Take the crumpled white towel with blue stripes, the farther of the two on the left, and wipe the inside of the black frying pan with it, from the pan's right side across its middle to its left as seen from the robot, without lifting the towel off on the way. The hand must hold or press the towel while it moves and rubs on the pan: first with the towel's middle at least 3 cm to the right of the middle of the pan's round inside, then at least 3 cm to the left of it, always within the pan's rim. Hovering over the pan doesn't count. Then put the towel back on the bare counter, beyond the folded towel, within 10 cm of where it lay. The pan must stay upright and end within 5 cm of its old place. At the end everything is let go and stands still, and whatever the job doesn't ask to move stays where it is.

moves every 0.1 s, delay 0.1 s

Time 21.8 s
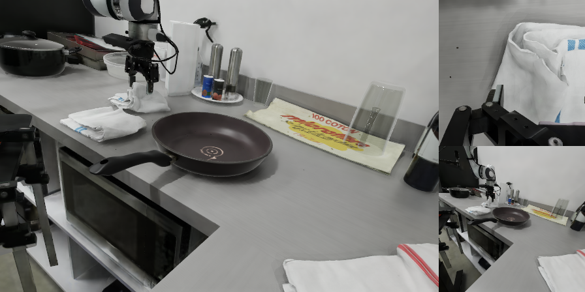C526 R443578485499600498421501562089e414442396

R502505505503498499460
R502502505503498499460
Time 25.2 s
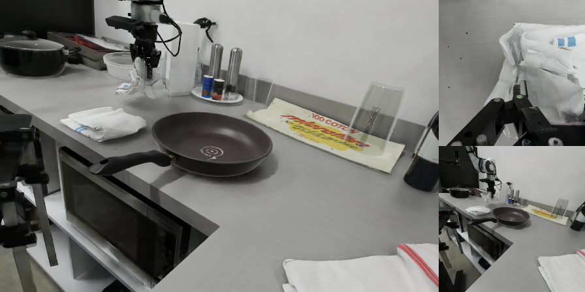C526 R445562488501600500422501562042e411435392

R524440459500502501490
R530453452500502501490
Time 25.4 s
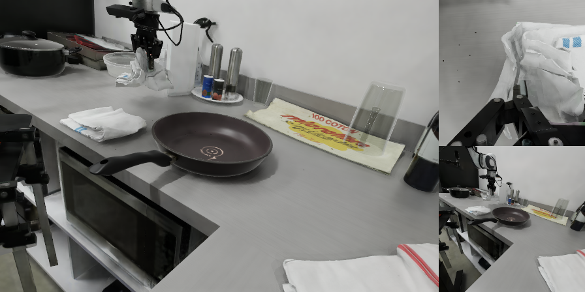C526 R447555486501600500422501563042e410431389

R531465450500502501490
R528476452500502501490
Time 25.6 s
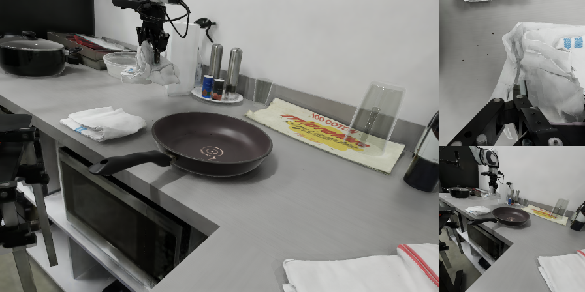C526 R453549480501600500424500565042e410427384

R517483464
R517486466500501501490
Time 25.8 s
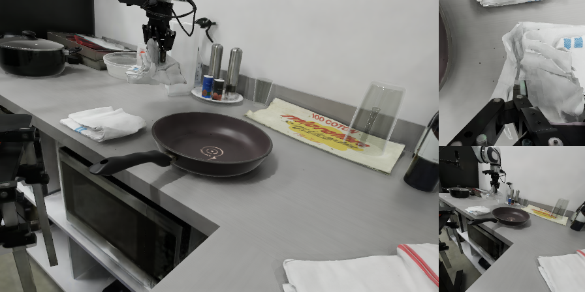C526 R458547474500600500426500567042e411424381

R519487467500501500490
R524487463500501500490
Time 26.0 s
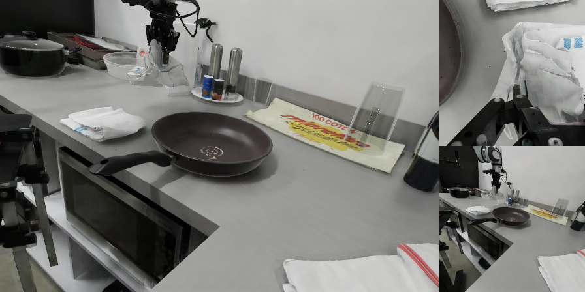C526 R461547470499600500427500568042e411423379

R520487470
R521487469501501499490
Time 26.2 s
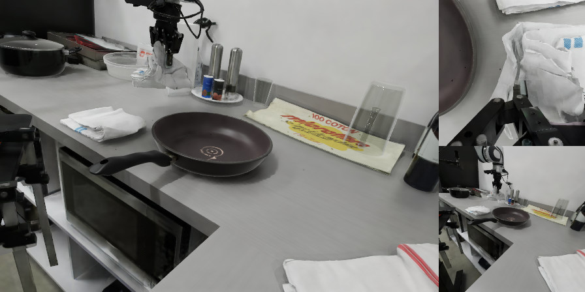C526 R465547465499600499428500570042e412423377

R523487468501501499490
R526487464502502499490
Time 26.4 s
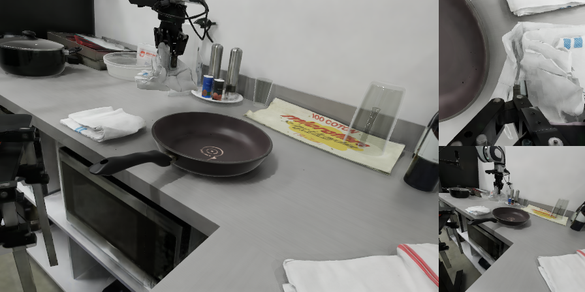C526 R469547461499600498430501571042e412422376

R520487471
R522487470502501499490
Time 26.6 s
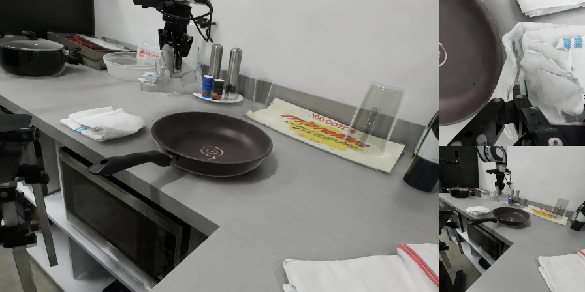C526 R473547456499600498431501573042e413422374

R523487469502501499490
R526487466502501499490
